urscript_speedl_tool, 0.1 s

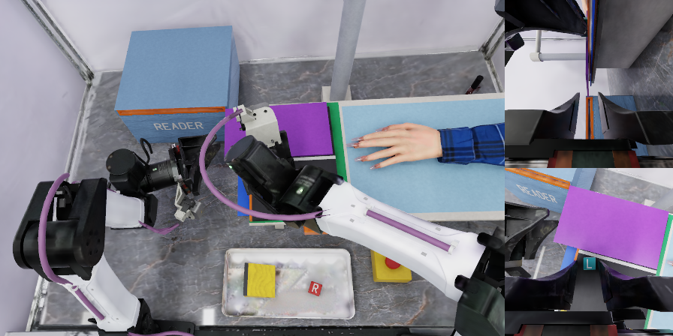R -42 669 331, -22 61 76, 96 -1 28, 43. L -151 687 396, 96 0 27, 0 100 0, 36. Camera 835, -9 89 44, 100 10 0

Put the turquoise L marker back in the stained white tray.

speedl(in_tool([0.003, 0.005, 0.007, 0.00, 0.00, 0.00]), a=5) # right
rq_move(121) # right
speedl(in_tool([0.000, 0.000, 0.000, 0.00, 0.00, 0.00]), a=5) # left
rq_move(143) # left
